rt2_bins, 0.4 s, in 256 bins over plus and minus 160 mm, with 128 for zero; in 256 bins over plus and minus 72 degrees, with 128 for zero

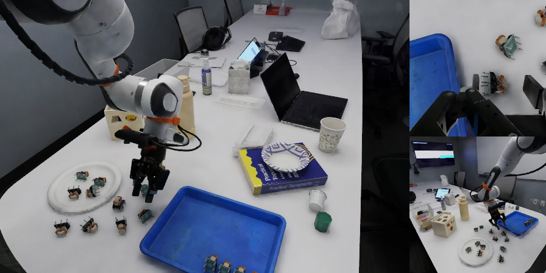R 444 5 73, -64 3 -77, 27 95 -19, 56. Camera 20 -385 641, 76 34 -56, 38 -92 -4

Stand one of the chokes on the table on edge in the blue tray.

0 129 124 103 128 126 129 94
